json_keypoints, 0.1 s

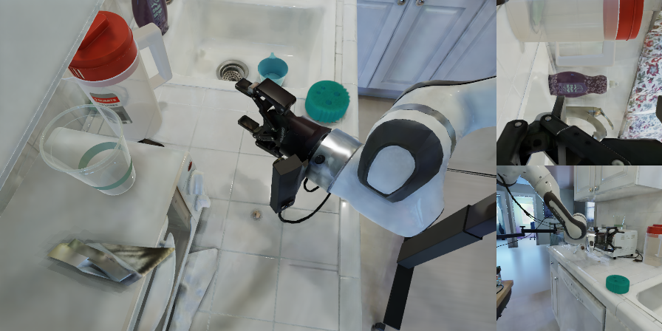R 759 254 379, 97 -24 -7, 5 -5 100, 88. Camera 589 570 824, 20 -42 -89, -90 -43 0
{"arm": {"points": [642.6, 283.5, 386.5, 755.8, 257.4, 324.9, 761.6, 251.5, 432.4]}}

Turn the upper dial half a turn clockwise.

{"arm": {"points": [607.3, 312.4, 384.7, 720.6, 288.6, 322.4, 732.4, 319.8, 424.5]}}
